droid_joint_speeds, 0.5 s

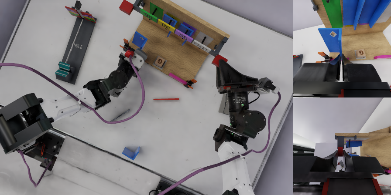R joints -2 107 51 56 -29 90, 492 -205 212, 88 47 0, 0 1 -100, 17. L joints -37 117 55 45 -27 -2, 454 59 75, 95 -15 -27, -18 -98 -10, 5. Camera 288 -41 865, 3 1 -100, 39 -92 0

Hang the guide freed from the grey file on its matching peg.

[0.00, 0.00, 0.00, 0.00, 0.00, 0.00, 0.81, 0.05, 0.11, 0.17, -0.06, 0.05, 0.01, 1.00]
